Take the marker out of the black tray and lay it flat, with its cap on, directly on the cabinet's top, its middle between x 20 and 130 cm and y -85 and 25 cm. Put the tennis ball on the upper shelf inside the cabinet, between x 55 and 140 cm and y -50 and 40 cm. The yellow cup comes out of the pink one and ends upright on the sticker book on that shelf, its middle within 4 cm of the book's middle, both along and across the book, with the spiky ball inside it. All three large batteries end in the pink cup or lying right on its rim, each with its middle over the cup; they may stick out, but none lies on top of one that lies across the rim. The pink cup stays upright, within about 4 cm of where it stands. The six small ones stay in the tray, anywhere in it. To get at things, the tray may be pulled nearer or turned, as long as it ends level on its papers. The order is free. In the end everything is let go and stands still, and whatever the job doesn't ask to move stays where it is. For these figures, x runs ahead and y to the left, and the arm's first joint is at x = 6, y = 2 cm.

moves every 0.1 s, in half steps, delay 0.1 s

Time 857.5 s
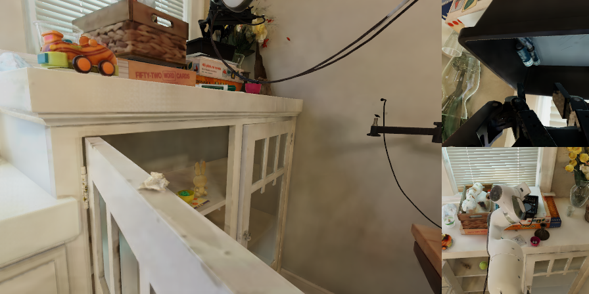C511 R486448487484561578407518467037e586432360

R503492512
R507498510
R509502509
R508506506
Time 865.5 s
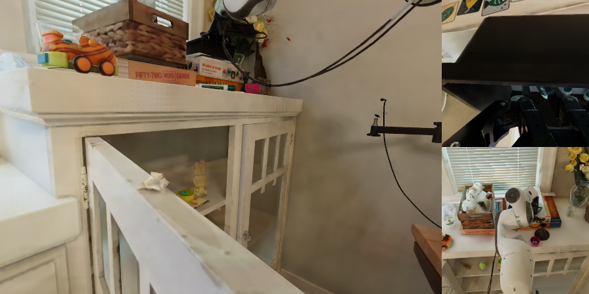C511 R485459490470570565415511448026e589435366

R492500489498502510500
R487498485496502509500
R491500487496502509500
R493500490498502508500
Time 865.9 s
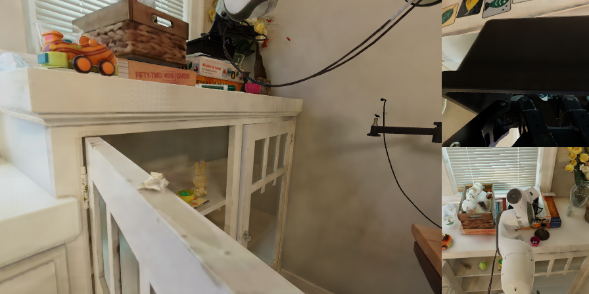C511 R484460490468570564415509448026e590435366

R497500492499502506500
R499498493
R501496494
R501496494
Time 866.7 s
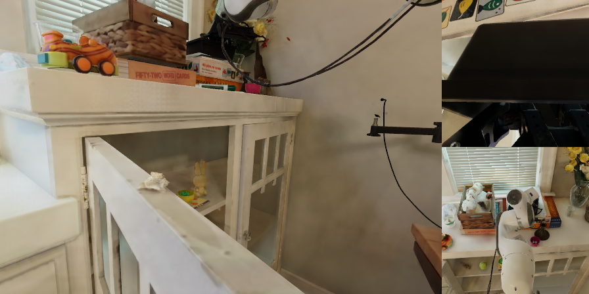C511 R483461489467570564415506448026e590434366

R502496496
R501496498
hold
hold
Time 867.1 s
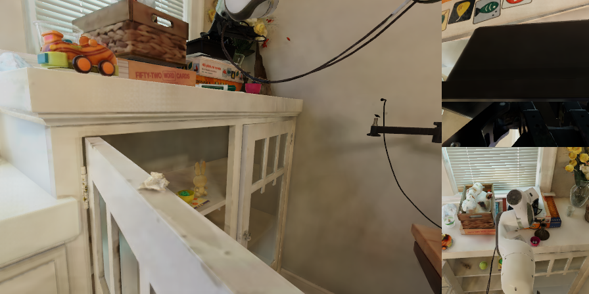C511 R484460488466570563414505448026e591433366

hold
hold
hold
R499500502500500500474
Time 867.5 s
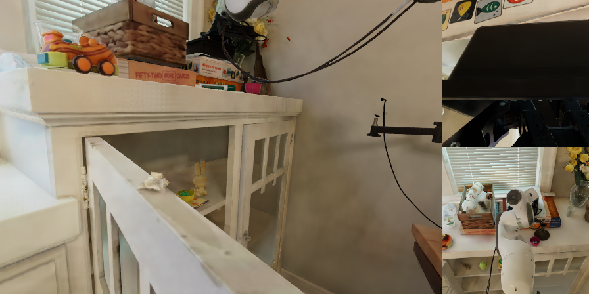C511 R484460488467570564414506449026e591433366

R499500502500500500474
R499500502500500500476
R499500502500500500486
R499500502500500500486
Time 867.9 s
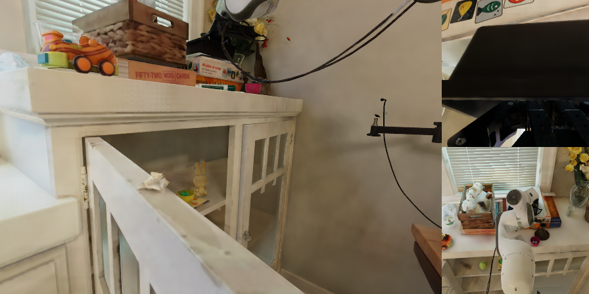C511 R484460488467570564414506449013e591433366

R499500502500500500487
R499486502
R499472502
R504434495498500504490
R510404487497500507490
R525398474489498506490
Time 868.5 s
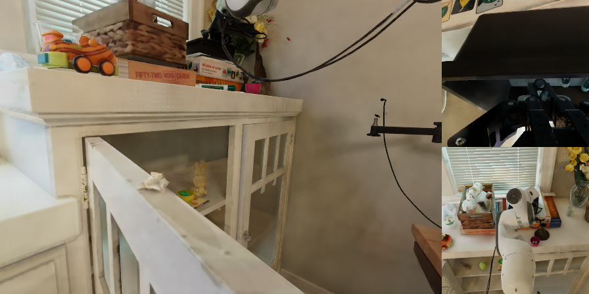C511 R484454489466568565414505449013e591432365

R539404463484496501490
R574436446472492489490
R601464430461488480490
R628486416452486471490
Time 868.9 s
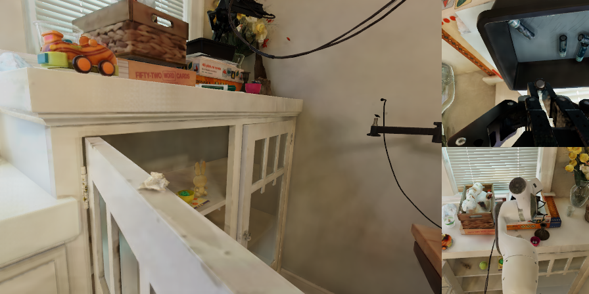C511 R493442484467575558414501449013e596427364

R643494406447482466490
R646506400444482465490
R639514402444480465490
R610544417446482468490
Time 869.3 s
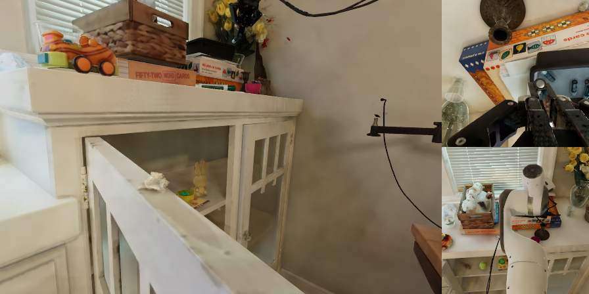C511 R516442471481592534416503445013e602422362

R582572434451484473490
R546614458456488477490
R521646474457490478490
R503648488466490484490
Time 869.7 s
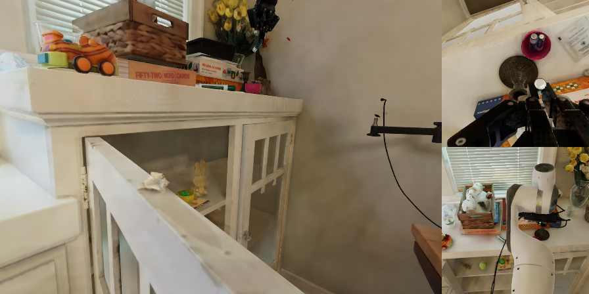C511 R529455463495599512418503442013e602424365

R494636495474492490490
R489596495482492496490
R491560491489492499490
R491524491494494504490
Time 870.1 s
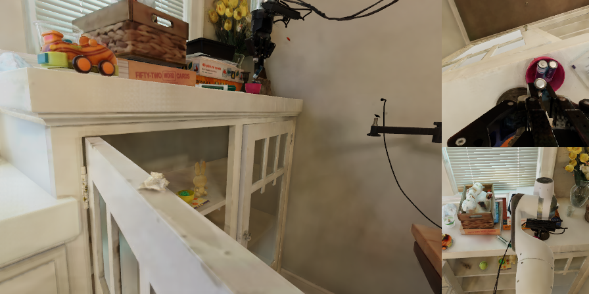C511 R529474463502600502419503441013e600429369

R491504491497494505490
R491496491497494505490
R493496490497494505490
R493496490497494505490
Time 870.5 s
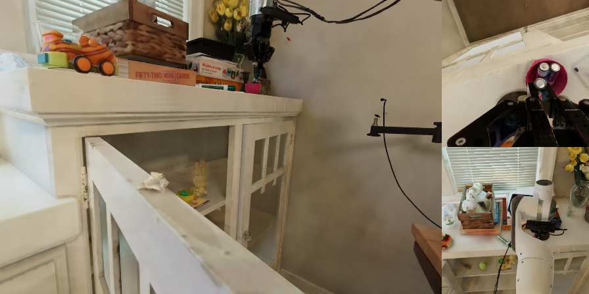C511 R529475464502600502419503441013e600429369

R493496490497494505490
R495496491497496505490
R501496494
hold
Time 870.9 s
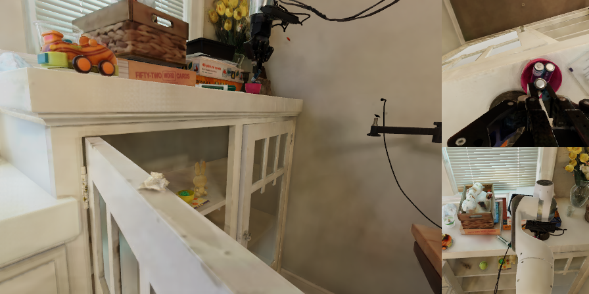C511 R528474462499600501420500440013e600428369

hold
hold
hold
R497502501
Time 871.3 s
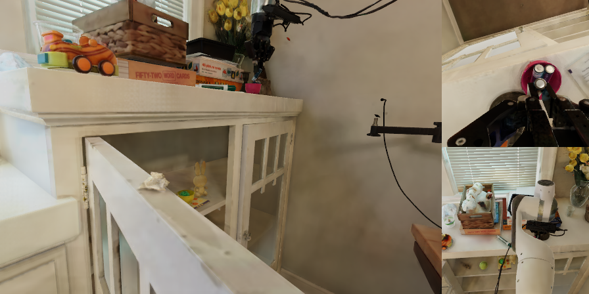C511 R529474462499600501420500439013e601427368

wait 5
R500508500
R501516498
R501526498
R504530497
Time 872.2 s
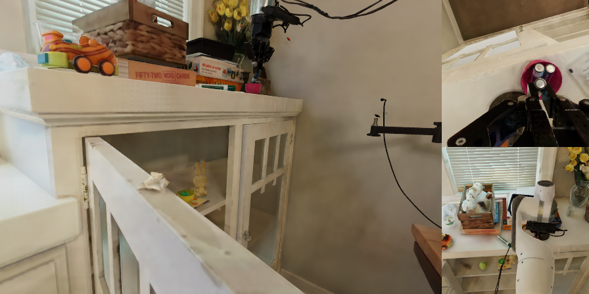C511 R528476463499600501421500439013e601427368

R504524495
R506516496
R507506494
R506500496
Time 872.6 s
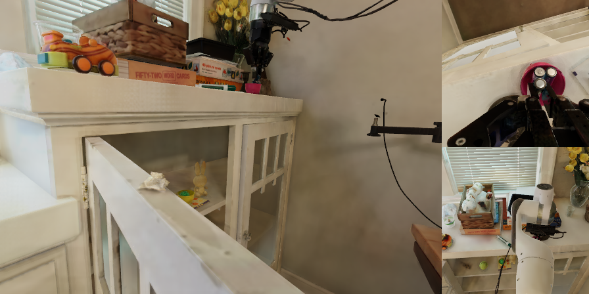C511 R528480463499600501421500439013e601427368

R504498495
R504498495
R504498495
R504500497
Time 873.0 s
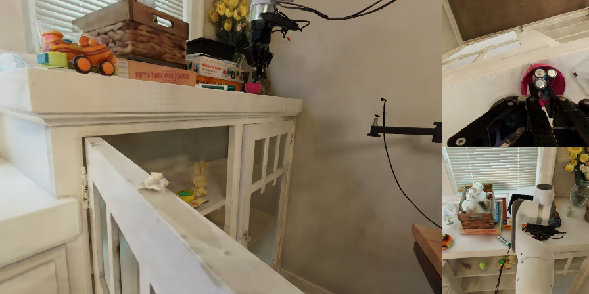C511 R528480462499600501421500439013e601426367

hold
hold
R500500500500500500514
R500500500500500500512
